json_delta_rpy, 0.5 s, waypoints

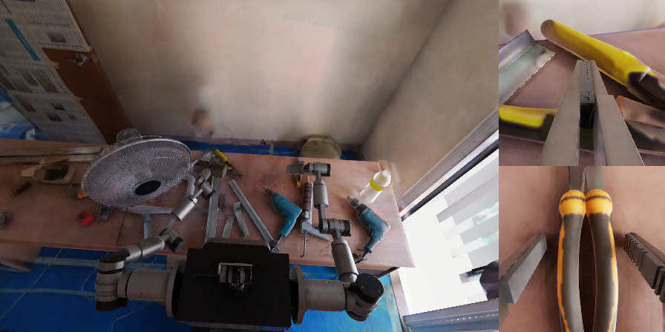R 708 -293 15, 50 0 -87, -1 -100 -1, 58. L 742 171 43, 82 -16 -55, -19 -98 0, 0. Camera -134 -24 1275, 57 1 -82, 5 -100 2

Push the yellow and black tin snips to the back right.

{"right": {"position": {"x": 0.2, "y": 0.0, "z": 0.3}, "rotation": {"roll": 0.0, "pitch": 0.5, "yaw": 0.6}}, "left": {"position": {"x": 6.2, "y": -5.8, "z": -27.8}, "rotation": {"roll": 0.5, "pitch": -0.4, "yaw": -1.0}}}
